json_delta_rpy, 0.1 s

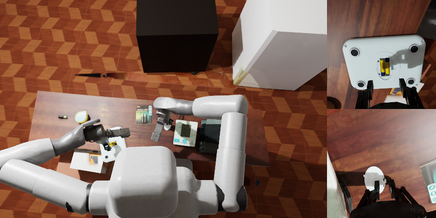R 359 -35 13, 0 0 -100, 34 94 0, 19. L 241 263 65, 0 1 -100, -96 -27 0, 51. Camera 48 -38 1214, 31 1 -95, -1 -100 -1

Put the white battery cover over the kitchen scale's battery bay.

{"right": {"position": {"x": -0.1, "y": -0.1, "z": -0.7}}}
